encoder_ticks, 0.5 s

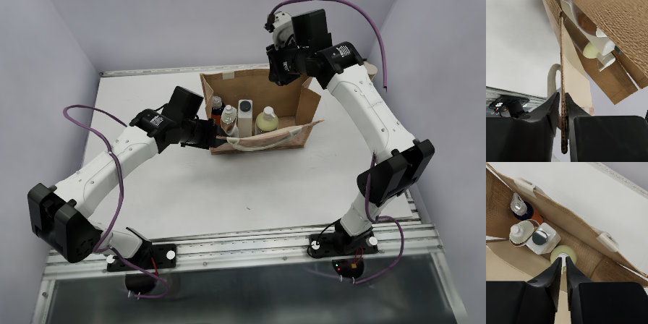R joints 22 98 109 -48 -8 -7, 415 -109 306, 66 44 -61, 55 -83 -1, 8. L joints -36 83 73 -46 6 -108, 280 40 209, 40 -42 -82, 82 -23 52, 6. Camera -142 7 866, 46 -3 -89, -7 -100 -1
2304,3164,3286,1498,1953,1973,8,1638,2987,2884,1521,2112,824,6

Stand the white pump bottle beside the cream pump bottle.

2296,3056,2945,1754,1915,1951,36,1638,2987,2884,1521,2112,824,0
